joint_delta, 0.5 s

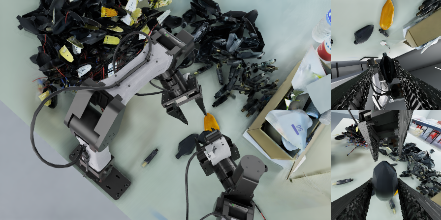R joints 22 70 28 9 -40 -31, 261 20 132, 36 83 -43, 93 -34 13, 51. L joints 2 103 78 -80 51 -43, 282 79 152, -15 -79 -60, 82 -44 37, 56. Camera 77 6 1052, 18 15 -97, 65 -76 0

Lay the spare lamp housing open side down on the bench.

R644517602303748721490 L545538543465380803499
